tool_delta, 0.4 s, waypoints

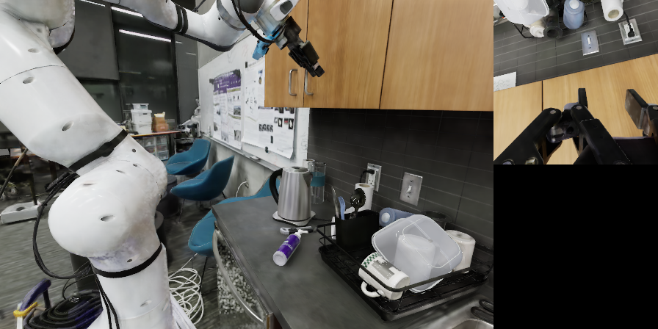R 204 -90 740, 69 72 11, -8 -8 99, 44. Camera 519, 0 24 97, 100 1 0

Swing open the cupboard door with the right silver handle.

R483621432473500463499
